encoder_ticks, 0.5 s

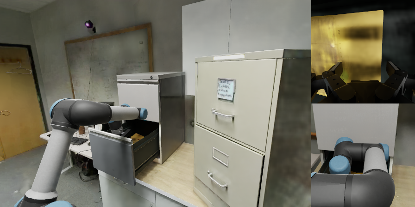R joints -172 -58 74 57 92 -83, 555 205 178, 30 0 -95, -95 -1 -30, 85. Camera -183 -561 739, 81 54 -23, 54 -84 -4
93,1383,2893,2692,3098,1109,85

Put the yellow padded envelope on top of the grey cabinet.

94,1395,2906,2634,3104,1106,85
